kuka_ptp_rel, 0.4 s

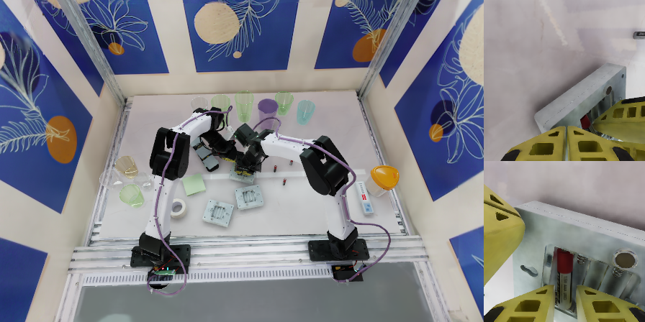R joints 41 120 85 -40 -14 51, 313 20 32, 3 35 -94, -12 -93 -35, 14. L joints -21 136 106 -65 41 13, 365 45 39, -29 -58 -76, -42 -64 64, 0. Camera -203 24 971, 52 -1 -86, -3 -100 -1

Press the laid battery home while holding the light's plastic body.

R: PTP_REL {A1 -0.08, A2 -1.09, A3 2.86, A4 -3.85, A5 0.14, A6 0.17}
R: GRIP(0.0)
L: PTP_REL {A1 -0.02, A2 0.05, A3 0.09, A4 -0.02, A5 0.03, A6 -0.03}
